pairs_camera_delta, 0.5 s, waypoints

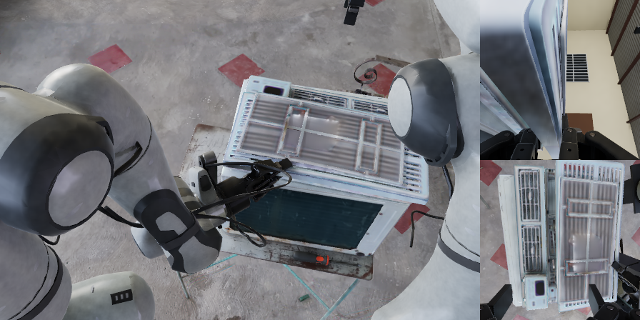R 226 -299 832, -8 74 67, -20 64 -74, 88. L 99 16 895, 84 -44 32, 3 -56 -83, 23. Camera 1152, 0 -55 -83

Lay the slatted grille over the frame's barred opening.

R: position x=+0 y=+0 z=+0 | L: position x=-1 y=+17 z=+21 rotation rx=+0.0 ry=-0.3 rz=-0.5 grip=-23
